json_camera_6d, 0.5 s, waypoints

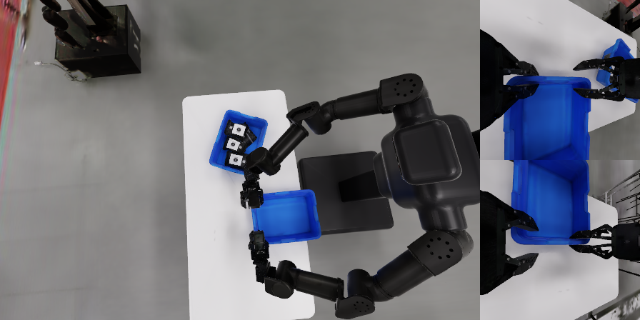R 61 224 1199, 6 68 73, -99 12 -2, 60. L 78 357 1175, -5 -29 96, 99 -10 2, 21. Camera 1282, 0 -23 -97
{"right": {"position": [0.061, 0.224, 1.199], "rotation": [0.104, 0.725, -0.681, -0.992, 0.120, -0.024], "gripper": 0.060}, "left": {"position": [0.078, 0.357, 1.175], "rotation": [-0.092, -0.953, -0.289, 0.995, -0.102, 0.020], "gripper": 0.021}}

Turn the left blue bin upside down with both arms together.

{"right": {"position": [0.061, 0.230, 1.204], "rotation": [0.098, 0.725, -0.682, -0.993, 0.114, -0.022], "gripper": 0.019}, "left": {"position": [0.079, 0.356, 1.177], "rotation": [-0.090, -0.953, -0.289, 0.995, -0.101, 0.021], "gripper": 0.000}}
